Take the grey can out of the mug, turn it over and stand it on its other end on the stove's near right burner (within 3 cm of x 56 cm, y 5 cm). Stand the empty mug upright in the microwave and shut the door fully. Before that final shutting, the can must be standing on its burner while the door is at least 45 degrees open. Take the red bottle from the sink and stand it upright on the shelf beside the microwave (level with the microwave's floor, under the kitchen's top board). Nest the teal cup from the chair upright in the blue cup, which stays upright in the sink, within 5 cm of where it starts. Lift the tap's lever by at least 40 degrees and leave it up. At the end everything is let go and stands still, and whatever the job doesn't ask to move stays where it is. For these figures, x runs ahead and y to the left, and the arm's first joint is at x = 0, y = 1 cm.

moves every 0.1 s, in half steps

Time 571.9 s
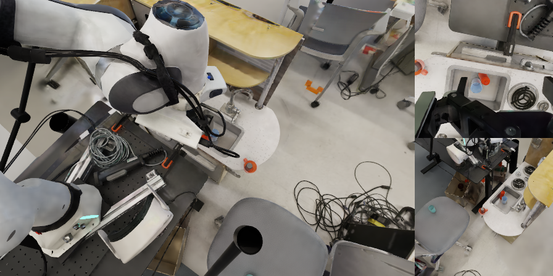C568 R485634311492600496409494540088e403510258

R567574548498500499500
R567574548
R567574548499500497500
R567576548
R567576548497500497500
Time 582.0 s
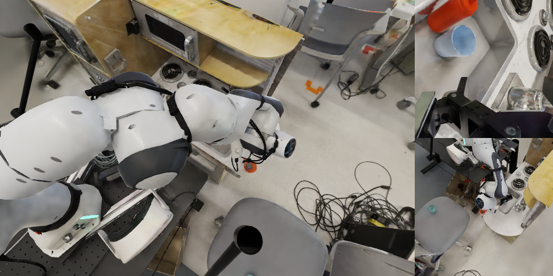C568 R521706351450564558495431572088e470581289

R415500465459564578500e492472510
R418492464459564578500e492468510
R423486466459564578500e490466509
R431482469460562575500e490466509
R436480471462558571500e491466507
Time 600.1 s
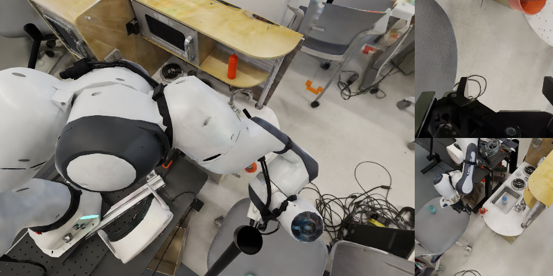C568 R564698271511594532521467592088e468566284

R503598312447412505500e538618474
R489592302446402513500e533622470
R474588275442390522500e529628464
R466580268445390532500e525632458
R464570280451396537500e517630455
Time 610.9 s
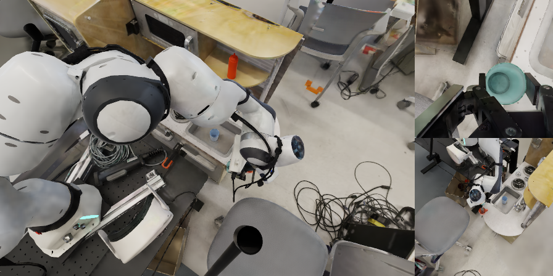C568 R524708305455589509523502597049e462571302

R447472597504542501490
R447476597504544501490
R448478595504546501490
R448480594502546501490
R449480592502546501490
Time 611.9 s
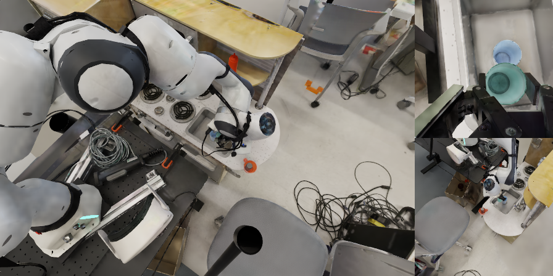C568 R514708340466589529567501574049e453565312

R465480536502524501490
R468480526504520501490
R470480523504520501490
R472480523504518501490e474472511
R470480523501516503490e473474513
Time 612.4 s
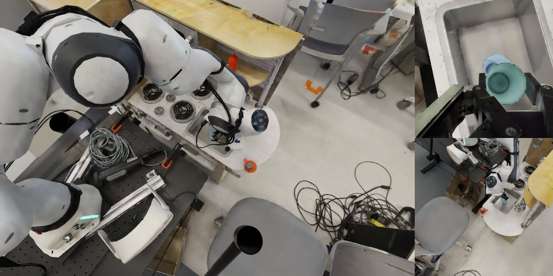C568 R512708346470589534575501566049e450563313

R470482521501514503490
R471482519500514500490
R474482516500514500490
R473482513500514500490
R475482509502510501490
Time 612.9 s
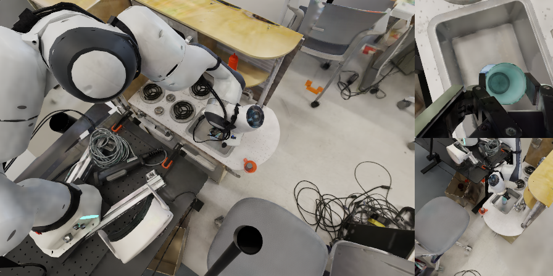C568 R511708350472589535578501562049e449563315

R477482504502508501490
R478482500502506501490
R479482498502506501490
R477482498
R477482498
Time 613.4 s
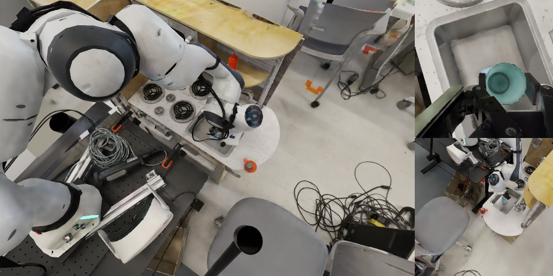C568 R511707351472589536580501560049e448563315

R480484496
R485488494
R490492494
R497498492
R502502494
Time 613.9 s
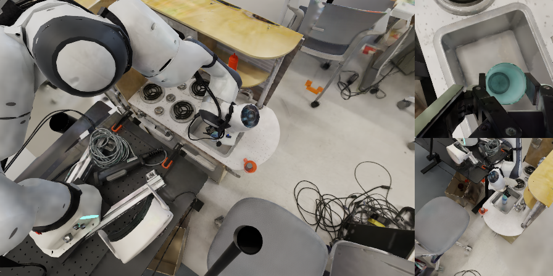C568 R508705350472589536581501559049e446559315

R503504497
R504504500
R504504501
R504504501
R503504503
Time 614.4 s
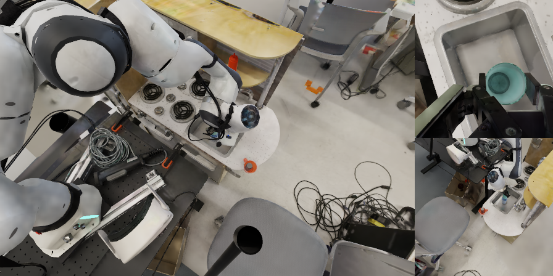C568 R508705350473589536581501559049e446559315

R503504503
R503504503
R504504501
R504504501
R504504501
R504504501
R504504501
R504504501
R502504501
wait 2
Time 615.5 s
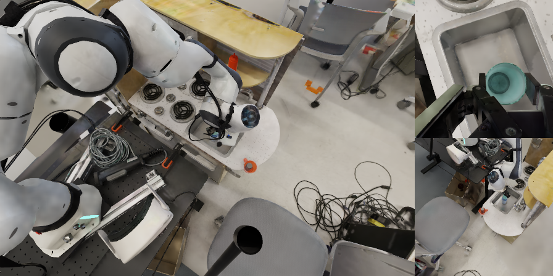C568 R508706350473589536580501560049e446560316

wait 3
R497512501
R497524503
R497542503
R497552503
R498552506
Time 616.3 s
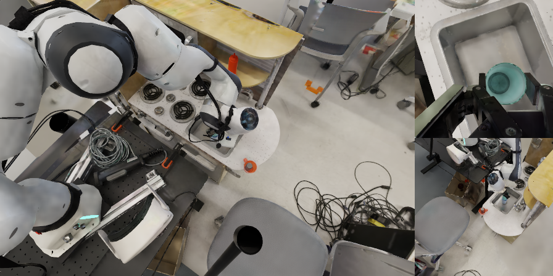C568 R508710350472589536581501559049e447564317

R500548506
R504540506
R506534507
R507528505
R507520505
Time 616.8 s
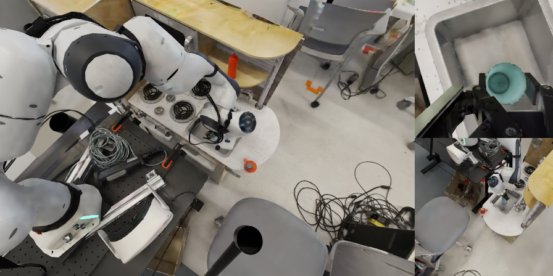C568 R507717350471589535580502560049e448569318

R507518505
R506520507
R506522507
R504520506
R505514504
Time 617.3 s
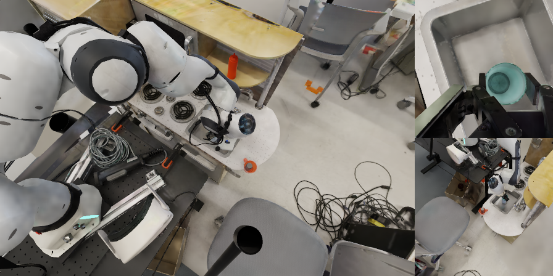C568 R507720350471589535580502560049e449571318

R505508504
R505504504
R505502504
R503502503
hold
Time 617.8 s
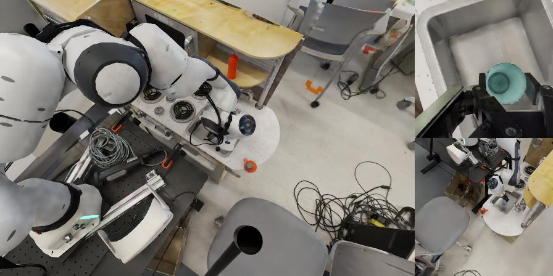C568 R508720351472589536580501559049e450572317

hold
hold
hold
hold
R496502499500500500514
R496502499500500500514
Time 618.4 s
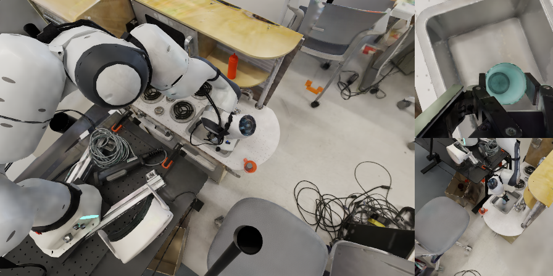C568 R508720351472589537581501559051e450572317

R496502499500500500514
R496502499500500500508
R508466484503500503515
R518432471507500505514
R530400456516498513512
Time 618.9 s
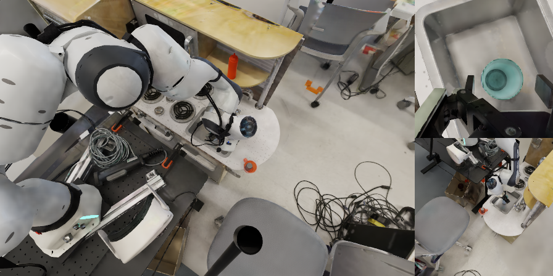C568 R510720350473589538581500559074e451572316

R532376446524498520500
R530364439530498527511
R529364436533498530511
R528368440533496530510
R526374444533496530500
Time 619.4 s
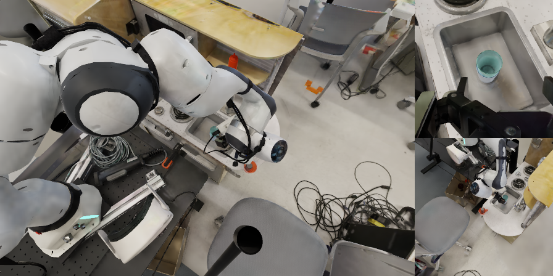C568 R520697340462574556582498558088e459563302

R513410462521494523500
R500446478511494515500
R485476494503492510500
R476488506499492508500
R476492506497492507500
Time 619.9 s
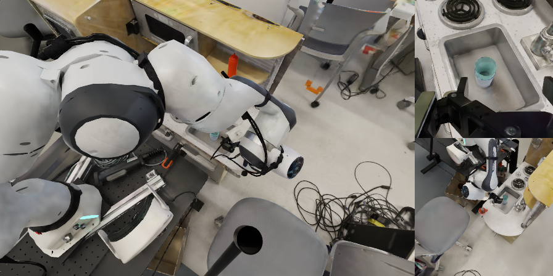C568 R523689336459566562582497558088e463562295

R480492503495492507500
R486492499496496505500
R493494497496498505500
R498494495
R500496494
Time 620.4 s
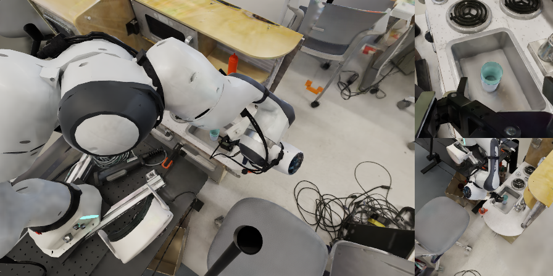C568 R520688336455566560580500560088e462562296

R502498494
hold
hold
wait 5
R505506493504506501500e507508494
R520520478513518510500e524532477
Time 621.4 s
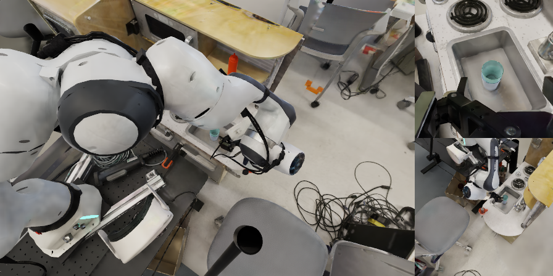C568 R521688336455566560580501560088e462562296

R542538454527536519500e547568452
R568558426546554526500e567612417
R593572393562568528500e579652381
R609576364572576524500e574680355
R612570346578576513500e555690343
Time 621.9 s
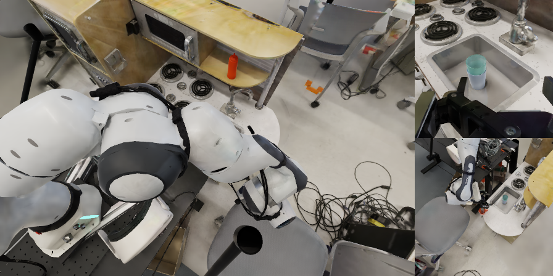C568 R532695319474538589596505526088e472579281

R599558345574570503500e531684349
R581544364563558497500e510660371
R558530407546540492500e497620409
R538518457527522491500e494578450
R528508494513508490500
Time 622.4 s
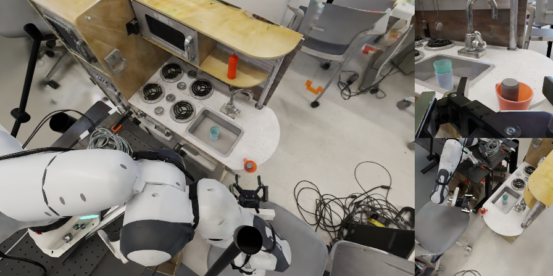C568 R542702295504507600600504495088e475602260

R523502513506502491500
R520500514503502493500
R516502508502504494500
R512506503501506496500
R510510497501506496500
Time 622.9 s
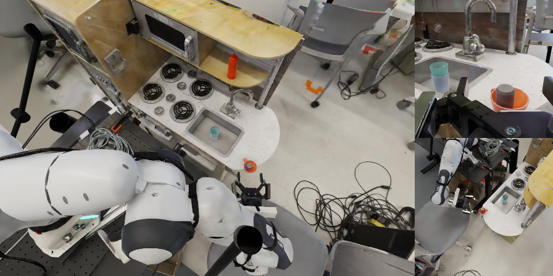C568 R544701297504505600600502496088e475603260

R507510498
R505508498
R505504498
R505500498
R505498498
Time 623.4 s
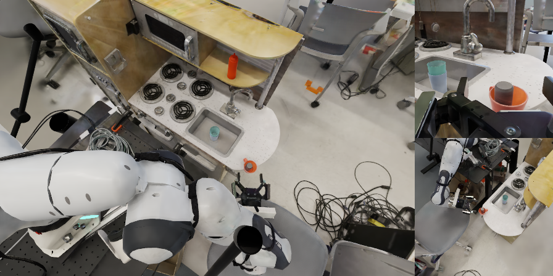C568 R544702297505505600600500495088e475604260

R503500497
hold
hold
hold
hold
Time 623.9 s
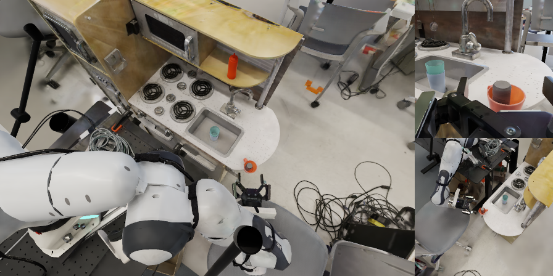C568 R545703297506505600600500494088e475604260

hold
R502508516500500500480
R504518527500500500480
R505520532500500500483
R504524534500498500475
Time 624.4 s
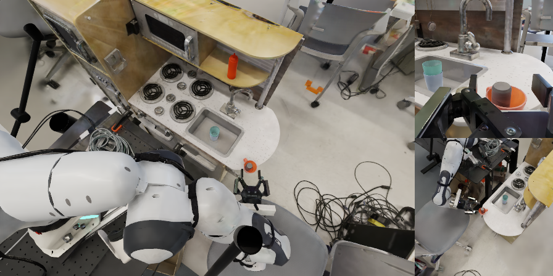C568 R545704300506505600600500494067e475605260

R504524529499498502483
R504524527499498502484
R503522525499498502494
R503518520e497516497
R503518520e498514495
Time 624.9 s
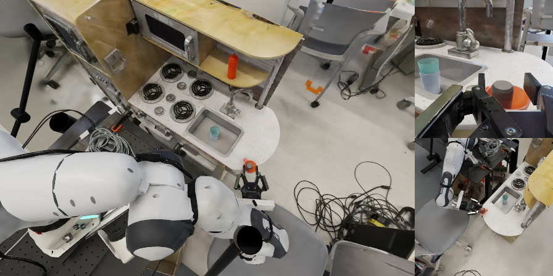C568 R546707304507505600600499493050e474608261

R501516520
R498514516
R496514511
R493512506
R493510502
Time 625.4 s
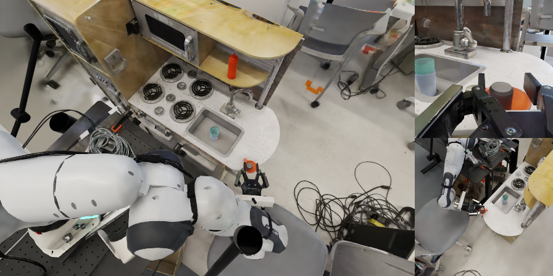C568 R547708307507504600600499493050e474609261

R492510499
R492508499
R492508499
R494506500
R496504500
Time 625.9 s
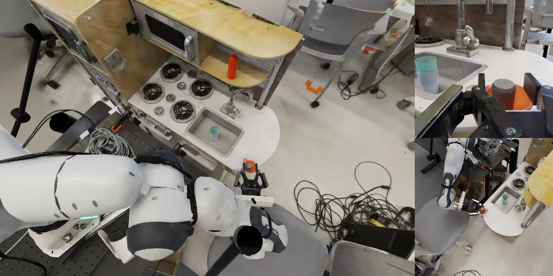C568 R546709307506505600600500494050e474609261

hold
hold
hold
hold
hold
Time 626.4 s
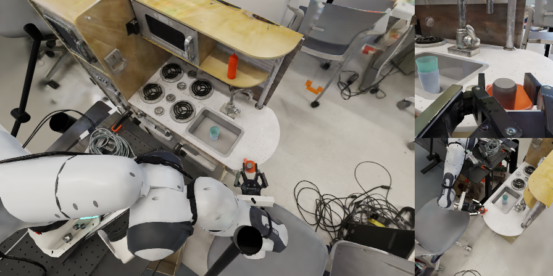C568 R546709307505505600600500495050e474610260

R500500500500500500460
R500500500500500500460
R500500500500500500460
R500498500500500500463
R500500500500500500472
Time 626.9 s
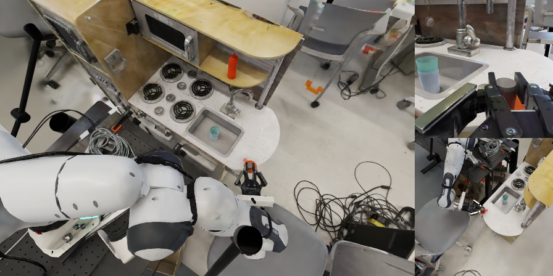C568 R546709307505505600600500495027e474609260

R500500500500500500473
R502468501500500500473
R504438501500500500473e513430501
R501410503e516396508
R498388506497502501490
R480390514489506506490
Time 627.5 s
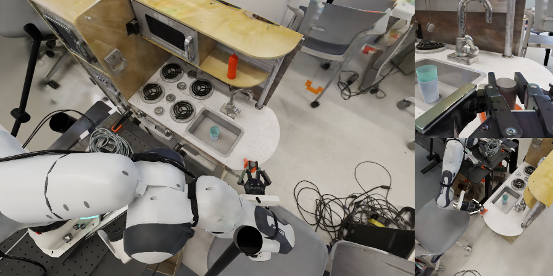C568 R548700307504505600600499496027e475601261

R457402526481510510490
R430422541470514516490
R409438550461516517490
R395442554456516519490
R389440549454518519490
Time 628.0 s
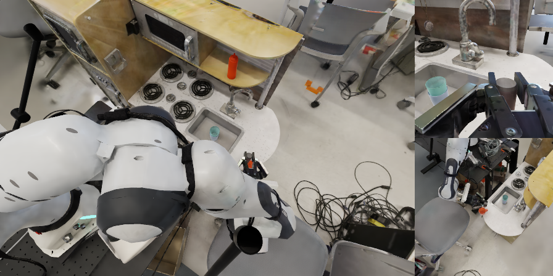C568 R541691314508523597599507491027e473576272

R388436544452520518490
R390434539454522519490
R391434537455522517490
R392434535457522517490
R393436533457522516490
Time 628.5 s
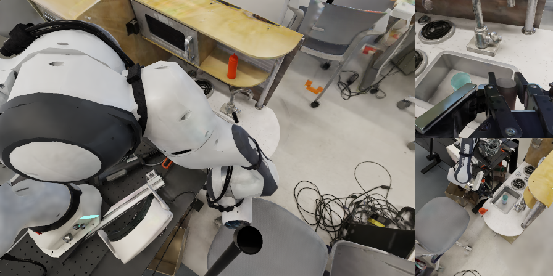C568 R527685323511552585597513480027e459550287

R393436533459522516490
R415448518472518511490
R419450515475516509490
R428458508477516510490
R431462505477516510490
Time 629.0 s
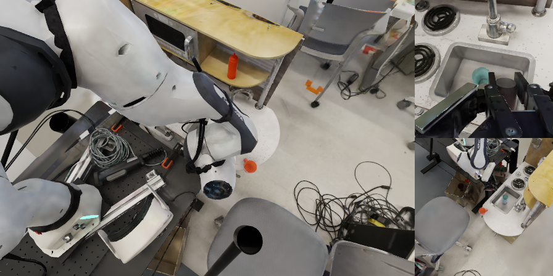C568 R517679329512568572594515470027e445536292

R442466505484512507490
R442468505487508506490
R446472500487508506490
R449476499487506506490
R451476500489506506490
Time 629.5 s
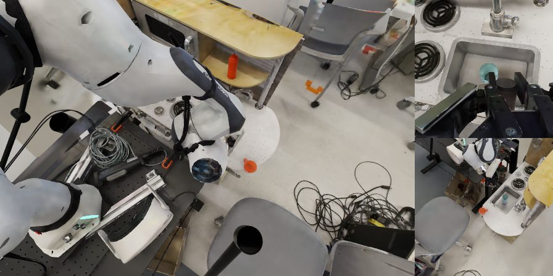C568 R511676332513576564592515463027e438530293

R450478502489504506490
R452478501490504505490
R452480501491502505490
R452480503491502505490
R456482498494502504490
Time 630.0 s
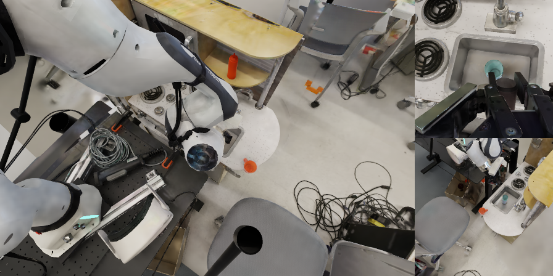C568 R508674333513580559591515460027e434528294

R461484495
R464486492
R467488491
R469488492
R472488494
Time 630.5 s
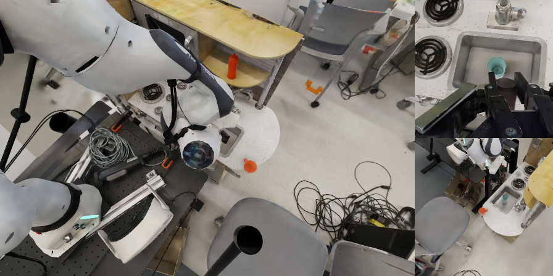C568 R506673333512580558590515460027e432527293

R479490498
R489492500
R497496501
hold
R504504500
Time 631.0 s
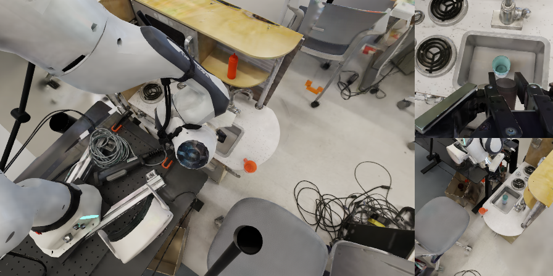C568 R503671333512580558590516460027e431525291

R504506500
R504506500
R504506500
R504506500
R504506500
R504506500
R504506500
R504506500
R504504500
R506502502
R506500502
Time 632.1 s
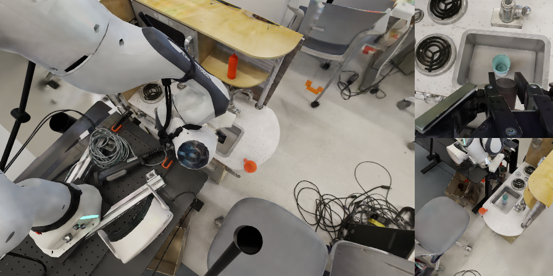C568 R503672332512581558590516460027e431525292

R506500502
hold
hold
hold
R476488512487504506490
R454478525477508510490
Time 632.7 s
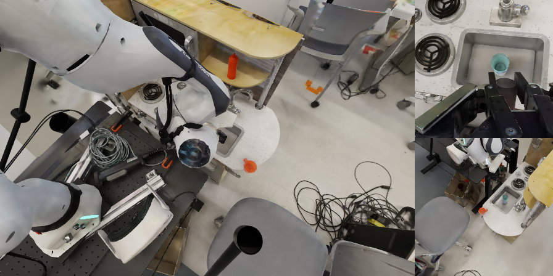C568 R503673332512582555589516458027e430525292

R431470544465508512490
R413460558461504513490
R413462552466502510490
R413474547471496508490
R415488542472490506490
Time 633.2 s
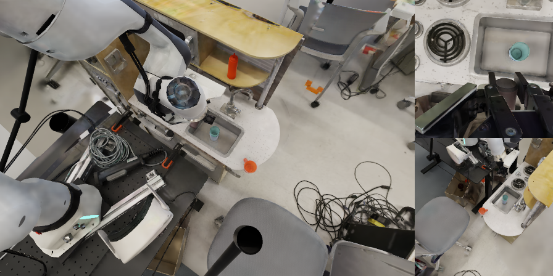C568 R493669343506593536588512454027e422522295

R432496525479490505490
R443510525484482502490
R452520524487474501490
R459538529489464500490
R461556539492458499490
